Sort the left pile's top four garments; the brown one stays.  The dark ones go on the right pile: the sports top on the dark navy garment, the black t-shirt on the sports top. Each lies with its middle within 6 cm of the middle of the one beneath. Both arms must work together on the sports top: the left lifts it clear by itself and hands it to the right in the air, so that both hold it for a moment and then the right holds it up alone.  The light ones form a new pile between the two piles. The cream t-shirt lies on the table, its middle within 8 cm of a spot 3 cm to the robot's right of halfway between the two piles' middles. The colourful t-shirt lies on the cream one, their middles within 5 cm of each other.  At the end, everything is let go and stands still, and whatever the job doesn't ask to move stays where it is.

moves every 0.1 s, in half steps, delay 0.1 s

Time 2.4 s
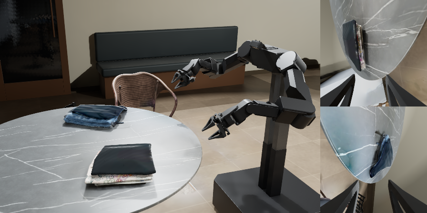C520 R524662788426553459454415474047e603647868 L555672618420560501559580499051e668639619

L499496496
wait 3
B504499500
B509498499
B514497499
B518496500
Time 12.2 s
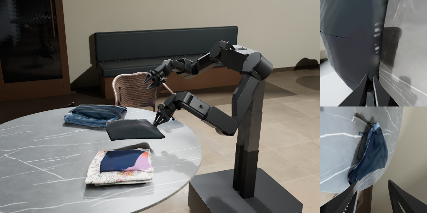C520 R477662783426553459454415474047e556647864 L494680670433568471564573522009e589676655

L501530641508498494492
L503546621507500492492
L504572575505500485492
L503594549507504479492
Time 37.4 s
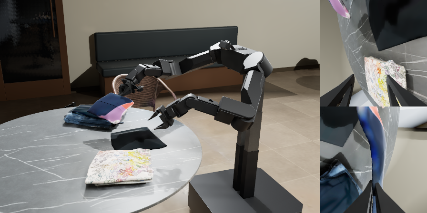C520 R440661730445553435471415456004e518634816 L492670643420557516556582488054e604645621

R443494618493524502497 L562532385501482509508
R438498623492526499497 L559544387502480507506
R437506631494528498497 L552558403503482505508
R435508632494530498497 L549572404503482503506
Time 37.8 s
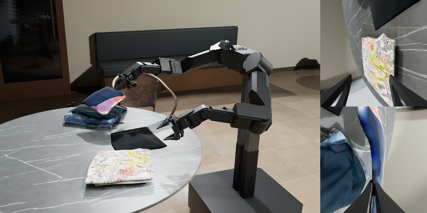C520 R429659753434549442466413465004e521634826 L503675623413549508549587494063e620646617

R448522609497524497497 L537562424501486503506
R462536587500518494497 L528548438500488500500
R482564551506510487497 L514522462498494499500
R495588528510506482497 L507512477
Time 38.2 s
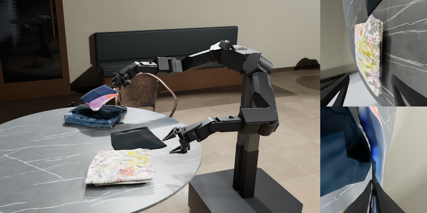C520 R420663772428550452459413472004e522633830 L509685613412547503547588500070e627648617

R506598508514502477497 L505504485
R516602490515500473497 L502504488
R516588484514498475497 L502504488
R514578490514498477497 L502504488
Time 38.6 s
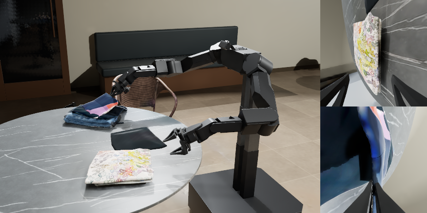C520 R421681778435564458446423466004e521634827 L509685612412547503547588500070e627648617

R509562497511500485497 L503502490
R513566498508500488496 L502500494
R517558499505500491520 L501500496
R517550499505500491520
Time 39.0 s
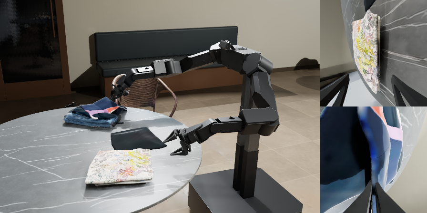C520 R421686777439569460442427463006e519633822 L509686611412547502547588499070e627648617

R515538492504500493516
R507514485
R504506480
R502504480
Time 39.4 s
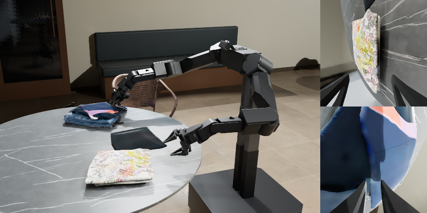C520 R422691779441571463439430462023e519634821 L509686610412547502547588499070e627648617

R503502484
R502504494
hold
hold
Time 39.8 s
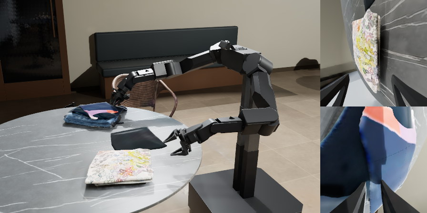C520 R423692777441572462439430462023e519635820 L509686610412547502547588499070e627648617

hold
R513486511500500500506
R526472519500500500506
R542452507497496503510
R552448502497498503507
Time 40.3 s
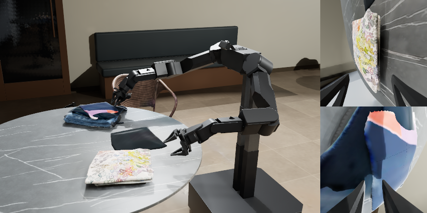C520 R426690778442573464438432461029e521635824 L510686610412547501547588499070e627648617

R573458454496496505506
R588470415496494505500
R603478388494490505505
R605476382492490504500
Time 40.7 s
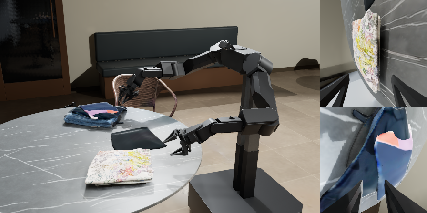C520 R440686773441574467437433461035e527642833 L509686610412547502547588499070e627648617

R606472376492490504500
R606472378492492504500
R606476383490494505505
R607482387490494505505
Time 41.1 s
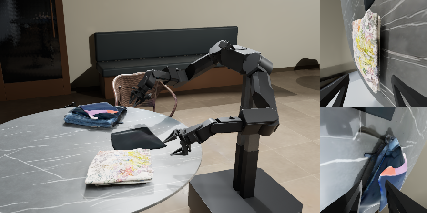C520 R460684753441573466438432461038e531655828 L509686610412547502547588499070e627648617

R608488390490494505505
R608490392489496507500
R609494394489498509500
R611498395487498508500
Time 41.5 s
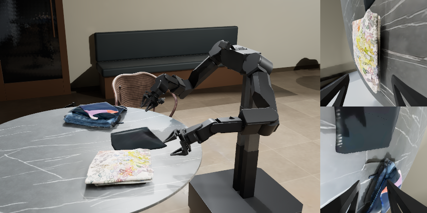C520 R479684733437570465441428463042e538670814 L509686610412547502547588499070e627648617

R611502395489498509505
R610502397491498510505
R612506397491496508505
R606506404491498508500
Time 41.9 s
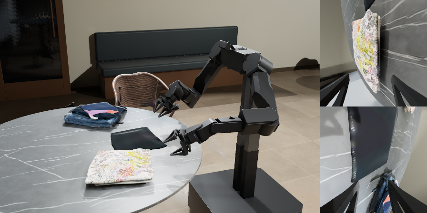C520 R499685714432563463446422468046e548682800 L509686610412547502547588499070e627648617

R584504428492498506500
R563504447493496502500
R528498479
R513498493
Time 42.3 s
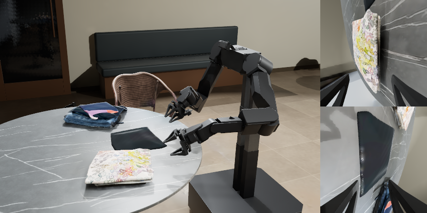C520 R512686701430559460449419470047e555687790 L509686611412547502547588499070e627648617

R504496499
R504496499
R504496499
R504496499
R504496499
R504498499
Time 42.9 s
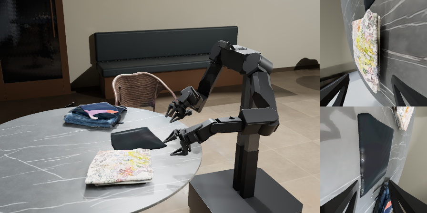C520 R513686701430559460449419471047e555687789 L509686610412547502547588499070e627648617

hold
hold
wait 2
R485514500501502498500 L487512494500496506500
R471530499504504495500 L477526486501492511500
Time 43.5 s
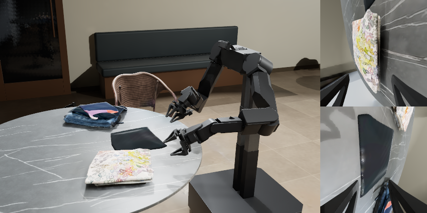C520 R513686701430558459449419471047e555687789 L509685610411546501546589499070e626649618

R451552503509508490491 L462554482503488516500
R438566503510510488491 L444572491504488520500
R430558503509510490487 L435580500508490515500
R433554506509510490494 L434568496506490508500
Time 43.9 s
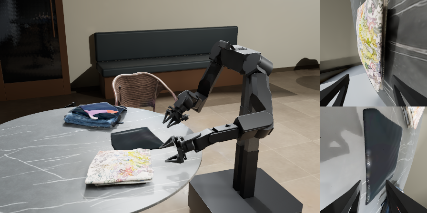C520 R508696699433564462443423471037e554686789 L503692603406534493534594500070e621655621

R442546503508508494495 L431538493505494504500
R454538500506506495500 L428522502
R464530495 L435516507
R466526493e475480494 L439516512
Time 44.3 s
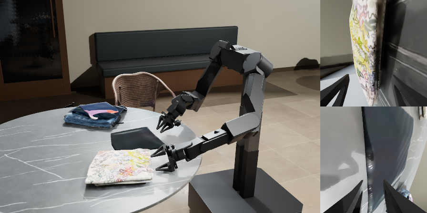C520 R499703699435568467438427471031e550684787 L492699599406531490531595503070e608659627

R468524494e472480495 L447510515
R470526497506500502500 L449506515
R475520505506502500469 L463504518500502500460
R484514510506500500469 L476506522500502500460
